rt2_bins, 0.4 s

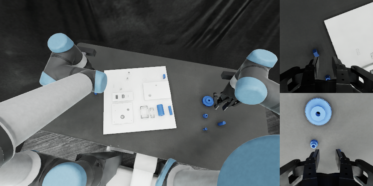R 405 -329 100, -30 -3 -95, 4 -100 2, 31. L 462 338 82, 9 -10 -99, -9 -99 10, 26. Camera 143 26 758, 37 7 -93, 18 -98 0

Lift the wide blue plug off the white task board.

0 188 197 123 130 144 146 162 128 128 128 128 128 128 177
